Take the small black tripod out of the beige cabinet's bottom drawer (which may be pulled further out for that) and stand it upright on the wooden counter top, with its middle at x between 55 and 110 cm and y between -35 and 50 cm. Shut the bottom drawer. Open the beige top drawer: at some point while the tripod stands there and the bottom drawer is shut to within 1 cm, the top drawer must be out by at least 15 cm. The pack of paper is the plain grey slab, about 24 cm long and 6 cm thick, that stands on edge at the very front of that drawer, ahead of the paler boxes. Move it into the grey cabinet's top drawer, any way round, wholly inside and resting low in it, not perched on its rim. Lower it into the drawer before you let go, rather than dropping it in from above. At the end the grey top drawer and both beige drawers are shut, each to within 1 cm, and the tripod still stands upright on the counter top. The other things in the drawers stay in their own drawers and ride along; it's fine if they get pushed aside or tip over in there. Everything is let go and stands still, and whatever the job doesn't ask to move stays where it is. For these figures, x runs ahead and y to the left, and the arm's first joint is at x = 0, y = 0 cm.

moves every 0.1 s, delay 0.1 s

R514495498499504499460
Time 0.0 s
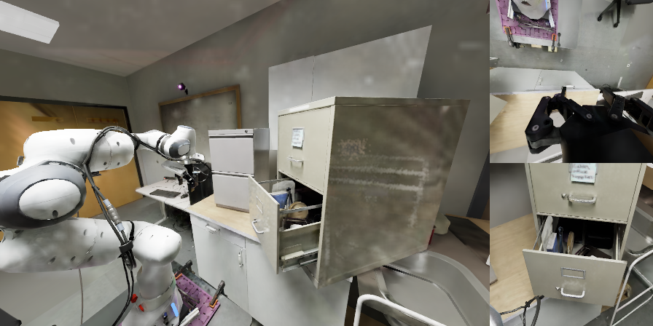C514 R415578443480596520414472543082e394525315

R528489496499508497460
R542484495498513496460
R538483495498512496468
R540480495497513496477
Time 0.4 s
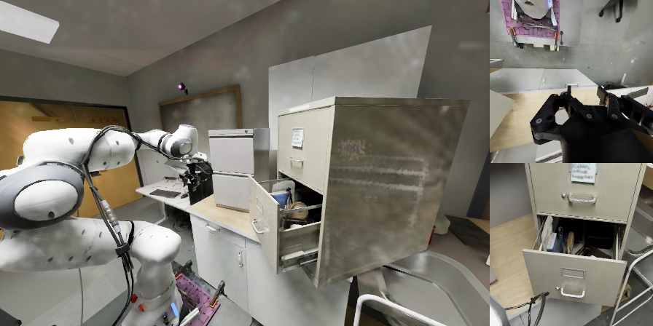C514 R421577442483596522416474548056e393525316

R542479494496513496486
R546478493496515495495
R539481495496512496500
R540481495496513497500
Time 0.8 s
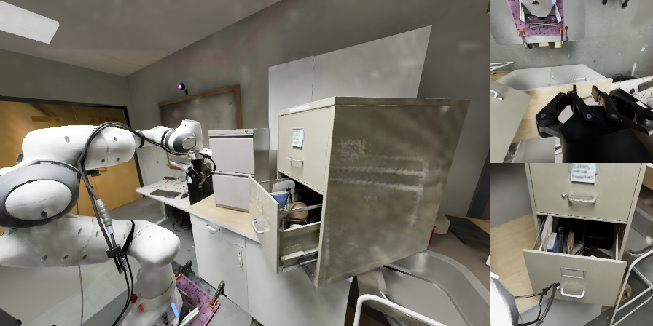C514 R433572441490597523422479558037e390524318

R542480494495513497500
R547478493495515496500
R539481495496512497500
R540481495496513497500
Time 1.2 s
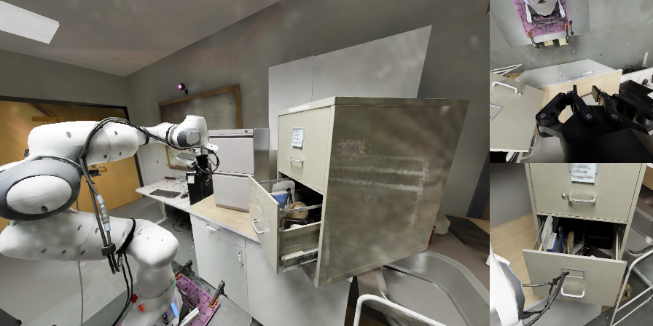C514 R444568439497598522428483568037e389522322

R542480494496514497500
R546478493495515496500
R539481494496512497500
R540481494496513497500
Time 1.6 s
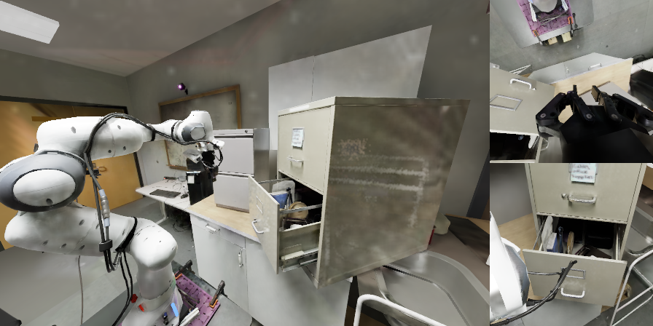C514 R456563438503598520436487576037e389520326

R542480494496514497500
R547478493495515496500
R539481494496513497500
R540481494496513497500
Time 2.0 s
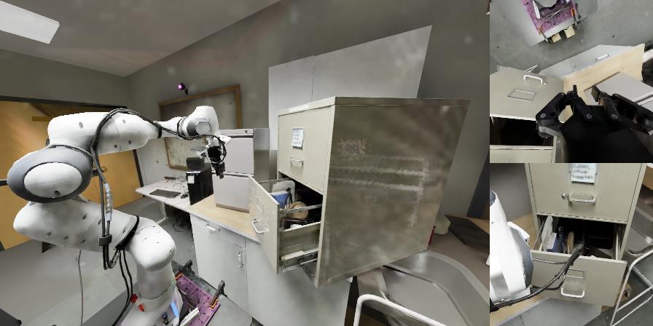C514 R467559437510598517446491583037e390517332

R542480494496514497500
R547478493495515496500
R539481494496513497500
R541482494496513498500
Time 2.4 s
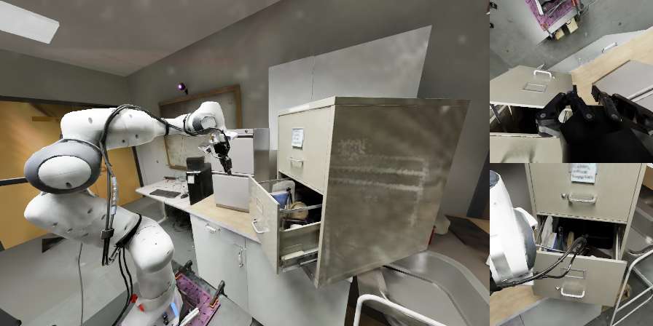C514 R479555435516598514456494590037e392515337

R543483493496513498500
R548482491496514497500
R540485492497512497500
R542488492497508499500
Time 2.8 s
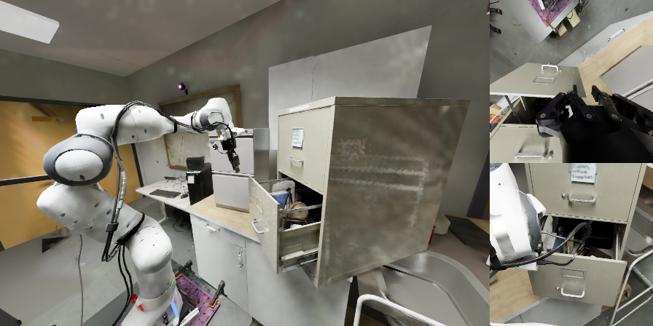C514 R490551434521597510466498594037e396513343

R544489491498505500500
R550490490498503500500
R543491491
R544495491
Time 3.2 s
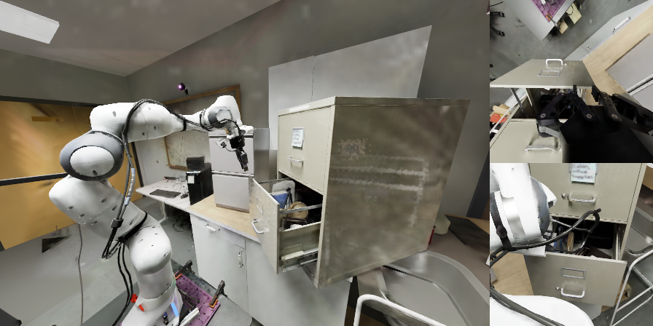C514 R501550432521597508472498596037e401511347

R546499491
R550502490
R542501492
R532514494
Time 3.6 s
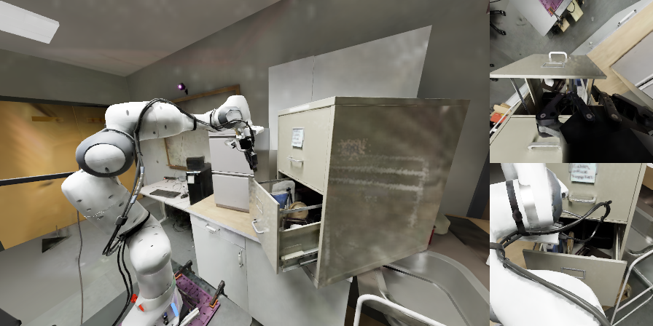C514 R513551429521598507472499596037e406510351

R522526497
R515530497
R508538496
R503542494
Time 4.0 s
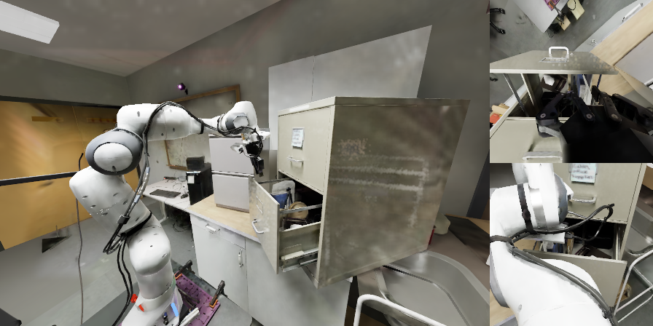C514 R519558429520598507473499596037e410509354

R500538493
R493527490
R487514488
R483503487
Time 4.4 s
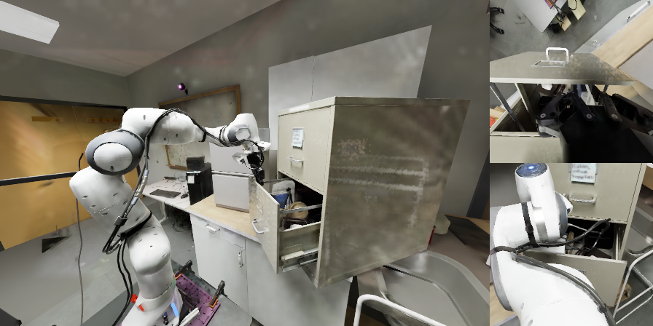C514 R518570429519598506472500596037e409509353

R481498488501500497500
R481496489501500497500
R480497490
R468500487
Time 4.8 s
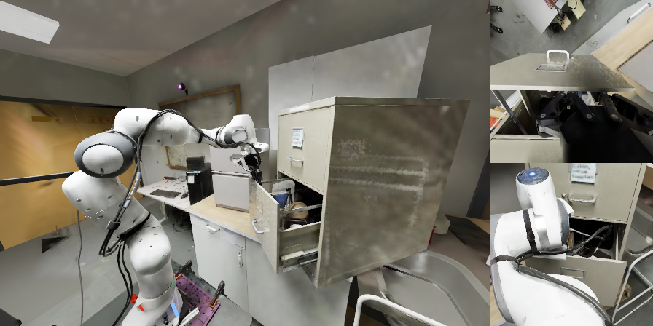C514 R516570427521597507471499596037e406510350

R457501484
R443501481
R433501478
R426502476
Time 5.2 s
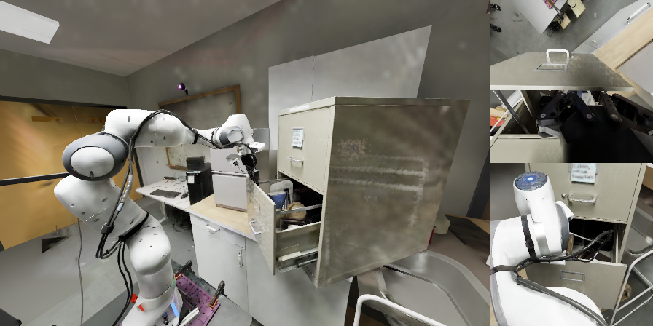C514 R512569426523597508472498596037e401511347

R422503474498500502500
R424504474497500502500
R427505475498500502500
R438505478498500503500
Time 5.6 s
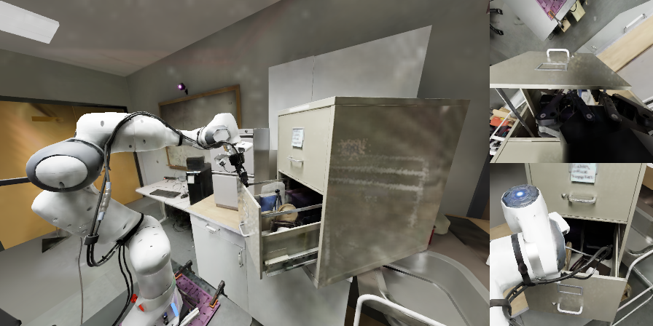C514 R498568422524597508472499596037e391515339

R449506482499500503500
R470501488499500503500
R489497494499500503500
R508492501499501504500
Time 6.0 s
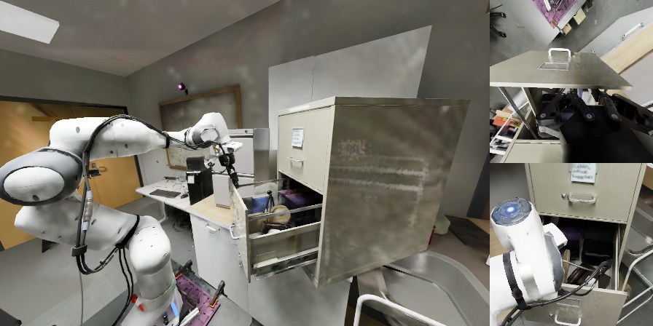C514 R488567419525597508471500596037e385518334

R523487506499501504500
R524487506499500503500
R534491509499500503500
R541496511499499503500
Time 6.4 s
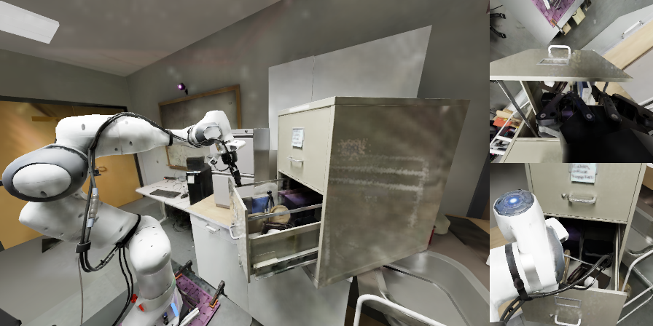C514 R492565420524597508472499596037e388517336

R548498513
R542498511
R544500512
R547501513
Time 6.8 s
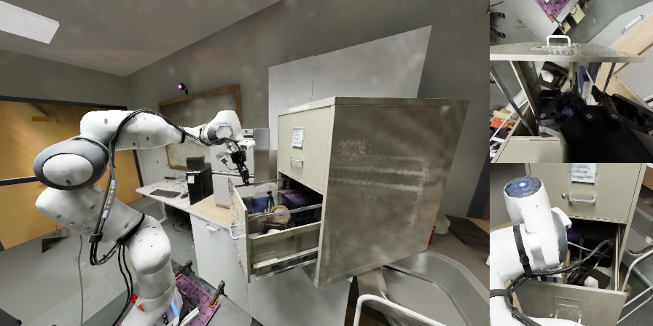C514 R502566423521597507472499596037e396513342

R550502513
R544501511
R541501510
R537500509
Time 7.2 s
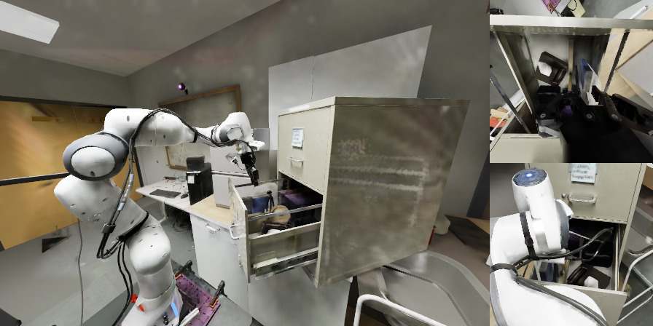C514 R514568427521598507473499596037e404510349

R534498508
R530498507
R526497506
R522497505
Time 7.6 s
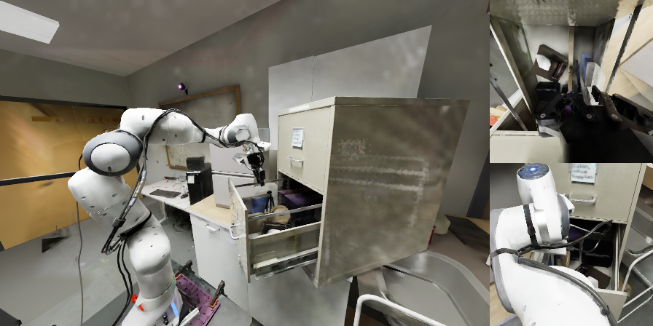C514 R520569428521598506473500596037e410509353

R520496505
R518496504
R517497504
R517497504
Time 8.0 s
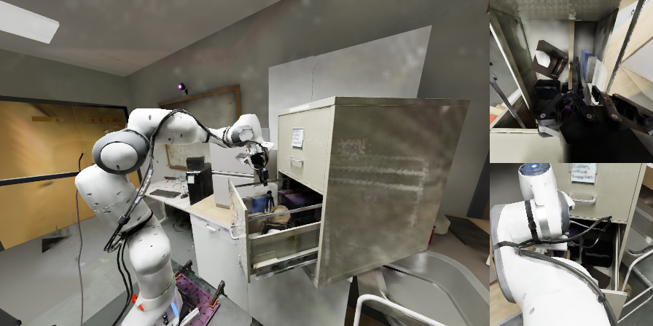C514 R524570430521598506473500596037e413509356

R515497504
R513496503
R510496502
R508496502
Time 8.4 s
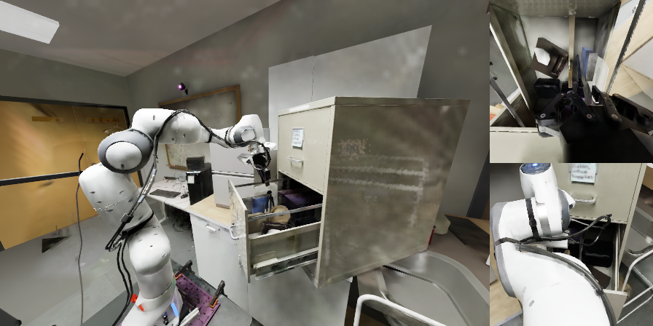C514 R526570430521598505473501596037e414509357

R507495502
R507495502
R506496501
R504498501
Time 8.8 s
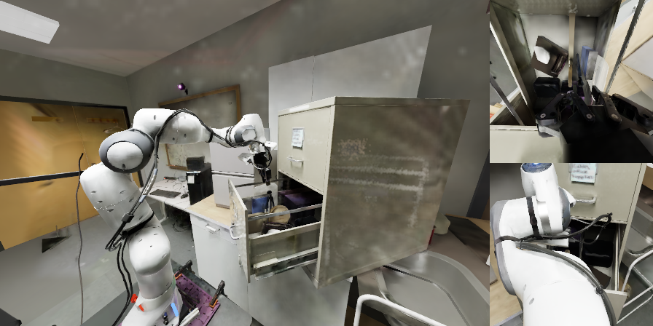C514 R528569430522597506472500596037e415509358

R502500501
hold
hold
hold
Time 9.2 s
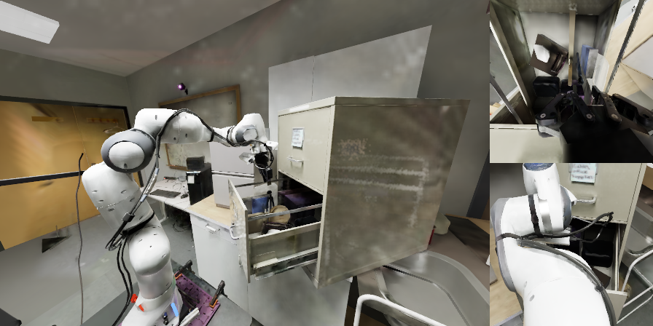C514 R529569431521597507471499596037e416509358

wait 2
R501513500
R503524501
R503526501
R502530500
R502528499
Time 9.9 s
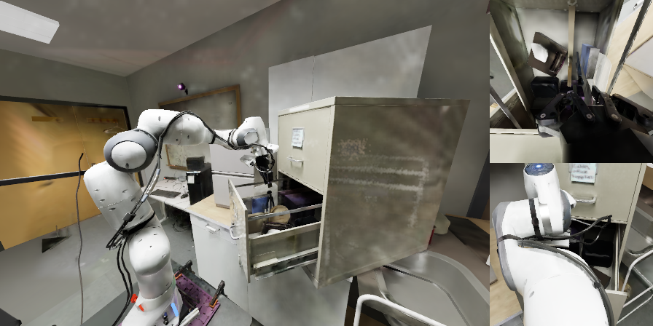C514 R530573432521597507471500596037e417509359

R501525498
R500519497
R499516497
R498514497
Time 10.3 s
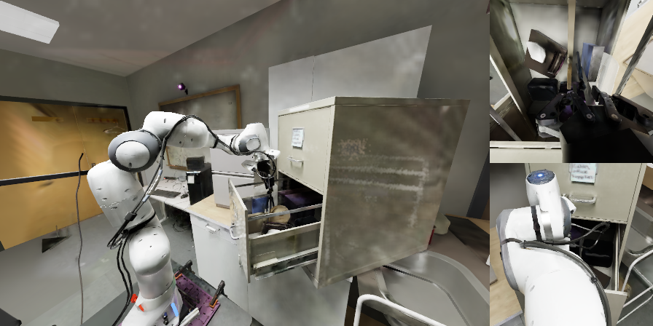C514 R531580432521598507471500596037e418509360

R498513497
R499514497
R498512497
R499512498
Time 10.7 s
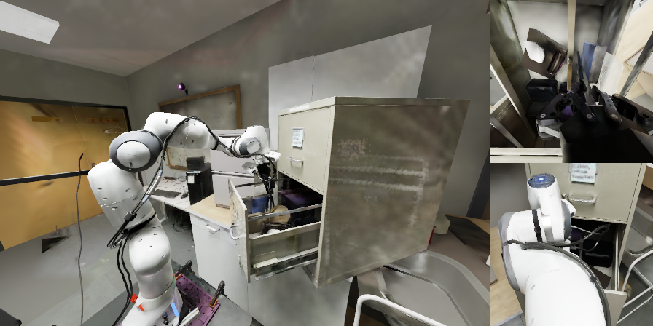C514 R532583432521597507471500596037e418509361

R499512498
R498510498500501499462
R497508497500501500462
R497506497500501500465
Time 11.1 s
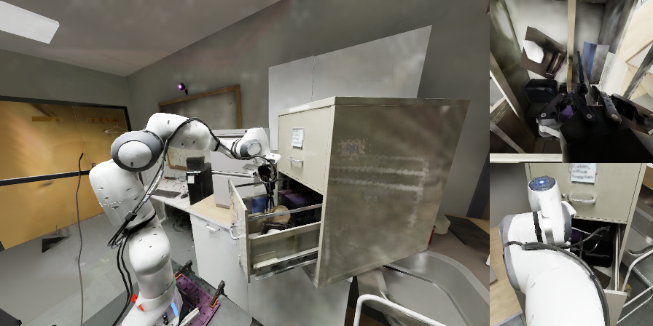C514 R532585432521597507471500596030e419509361

R497504497500501500474
R497504497500501500478
R497504497500501500478
R497504497500501500478
R497504497
R496504497
R496504498
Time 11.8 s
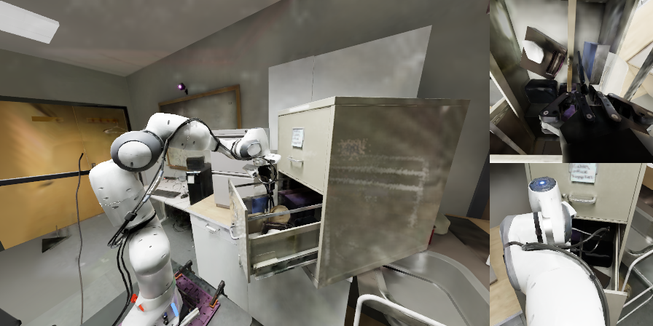C514 R532585432522597507471499596021e419509361

R496504498
R496504498
R496504498
R496504498
R496504498
R496504498
R496504498
R496504498
R496504498
R496491498
R495479498
R493460498
R492440498
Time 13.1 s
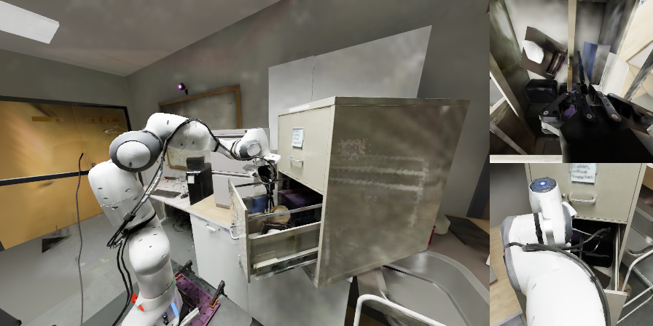C514 R532584431521597507472499596021e418509360

R492421499
R491410500
R491430502
R491430503
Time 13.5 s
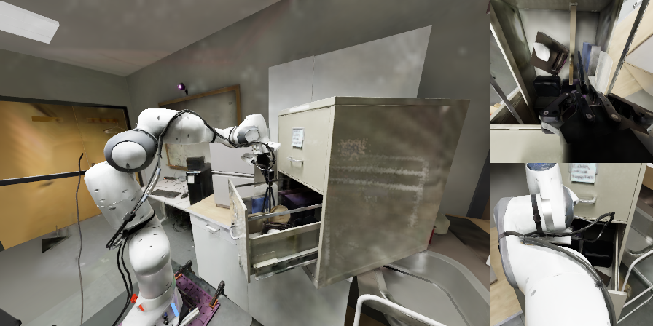C514 R531567430522597507473499596021e417509359

R491429503
R490420503
R490413504
R489411504
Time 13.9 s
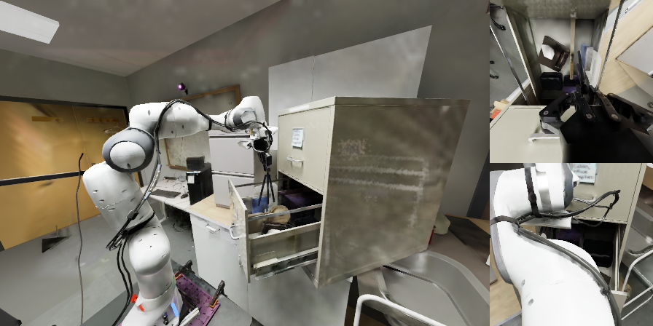C514 R528549428522597507473499596021e416509359

R489412505
R485422519
R481432533498497501490
R480454545
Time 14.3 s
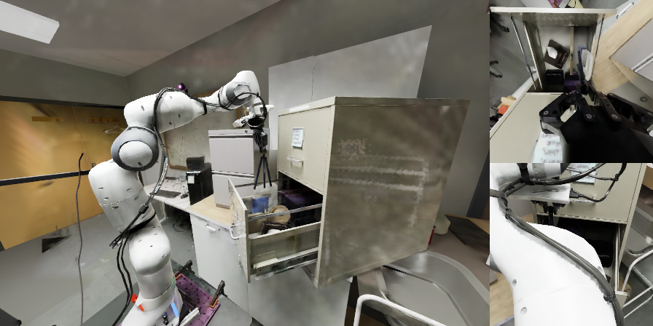C514 R523526428522597507473499596021e419510362

R481473552
R482486553
R488491538
R487492535
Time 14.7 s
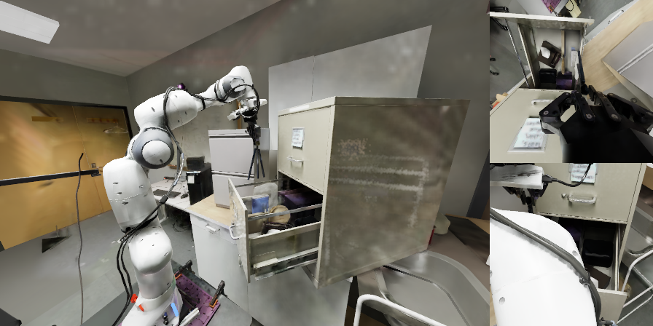C514 R516519442521597508470499595021e424511369

R485492534499503499490
R481492539499503499490
R484491530499503499490
R485497531498502498490
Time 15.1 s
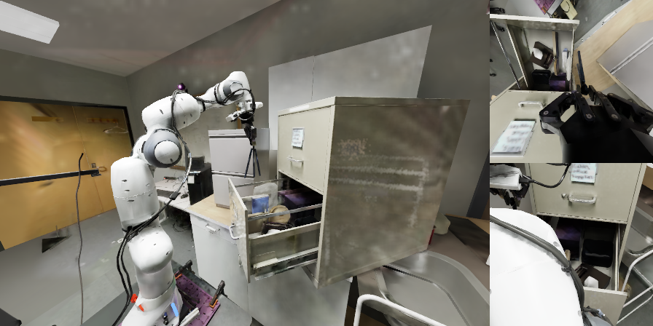C514 R511521453520598508470498595021e427512374

R487503531498502498490
R487508536498502498490
R491505530499502498490
R493509530500502498490
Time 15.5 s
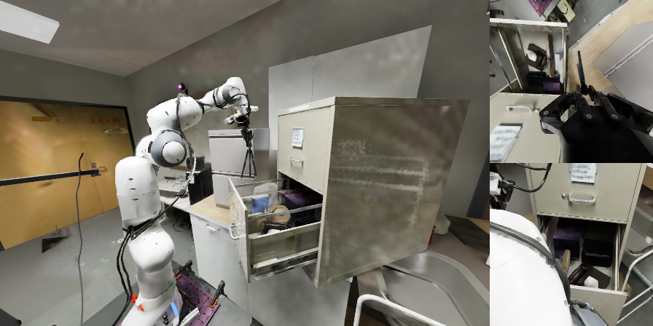C514 R507524463519598507470499595021e428513377

R495513530500502497490
R494519532500502497490
R494514525500502497490
R493518525499502497490
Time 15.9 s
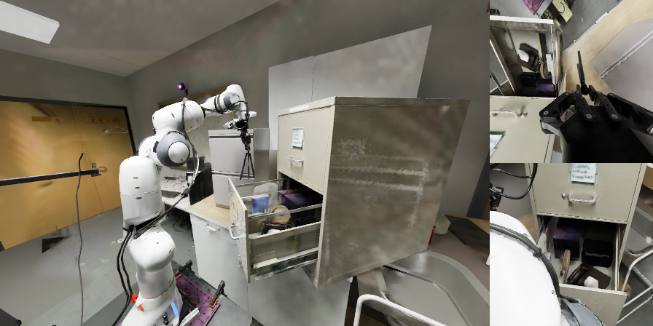C514 R505531472519598507470499595021e428514380

R493521524499502497490
R492525527500502497490
R493518521500502497490
R494522518499502497490
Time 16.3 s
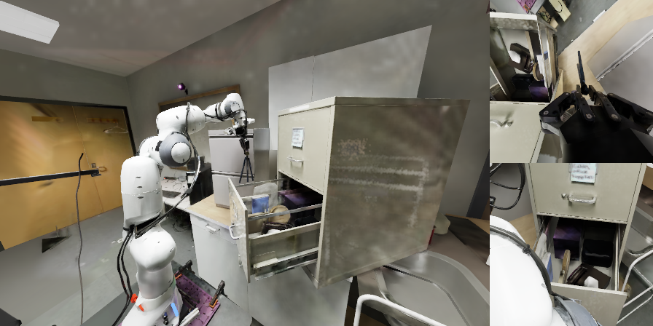C514 R503540480519598507470499595021e428514382

R495525516499502497490
R494531518500502497490
R495523514500501497490
R495526510500501497490
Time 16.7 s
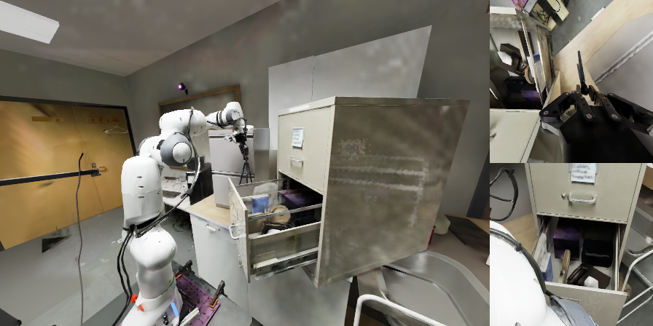C514 R502550485519598507471499596021e428514383

R496528507500501497490
R496533506500501497490
R495524502499501497490
R494525499499501497490
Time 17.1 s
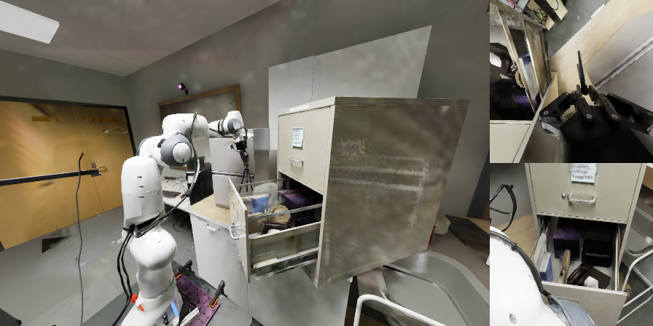C514 R502562489519598507471499596021e428514383

R494527498500501497490
R495532497500501497490
R495522496500501497490
R495524495500501496490
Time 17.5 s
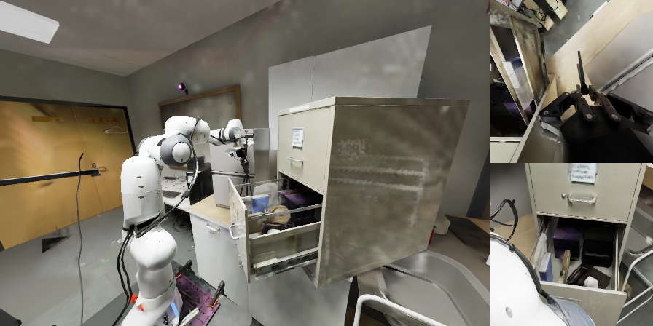C514 R501574490518598506471499596021e427514382

R496525495500501496490
R496530494500501496490
R496521494500501497490
R497523495500501497490
